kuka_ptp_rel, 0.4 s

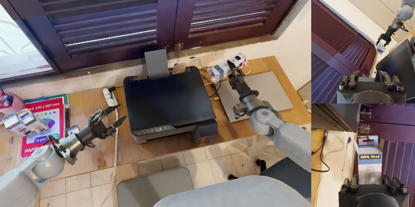R joints 72 -9 -131 109 -17 -19 13, 582 -438 239, 99 2 -14, 14 14 98, 50. L joints 129 10 -75 -124 -20 -22 -5, 426 71 319, 46 -89 -7, -59 -24 -77, 53. Camera 118 13 985, 42 -10 -90, -22 -97 0

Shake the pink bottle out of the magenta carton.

R: PTP_REL {A1 -4.21, A2 4.23, A3 4.40, A4 1.43, A5 -29.38, A6 -4.07, A7 -4.21}
R: GRIP(47.2)
L: PTP_REL {A1 6.78, A2 19.85, A3 -5.27, A4 10.76, A5 10.66, A6 -5.24, A7 -12.46}
L: GRIP(51.8)
